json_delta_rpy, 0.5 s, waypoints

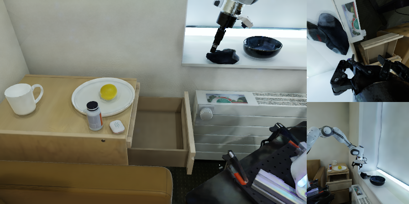R 616 -179 331, 4 30 -95, -62 75 21, 85. Camera -71 564 829, 66 -41 -64, -53 -85 0

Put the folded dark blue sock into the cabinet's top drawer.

{"arm": {"position": {"x": 24.8, "y": -59.0, "z": -18.2}, "rotation": {"roll": -10.2, "pitch": 2.0, "yaw": 13.3}}}
